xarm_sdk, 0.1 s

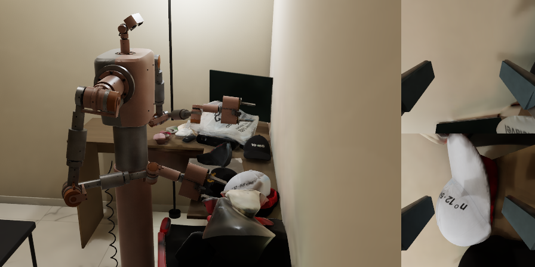R 444 -286 82, 96 -5 -29, -29 1 -96, 78. L 569 305 238, 100 -1 -7, -7 1 -100, 78. Camera 528 -1772 873, -10 93 -34, 99 11 0
right.set_servo_cartesian([444.4, -286.4, 81.5, -106.6, 0.0, -93.0])
right.set_gripper_position(849)
left.set_servo_cartesian([569.2, 304.8, 237.8, -94.2, 0.4, -90.7])
left.set_gripper_position(849)

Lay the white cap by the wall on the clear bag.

right.set_servo_cartesian([454.4, -287.3, 79.0, -106.2, 0.2, -93.4])
right.set_gripper_position(850)
left.set_servo_cartesian([569.3, 304.7, 237.6, -94.2, 0.4, -90.7])
left.set_gripper_position(850)
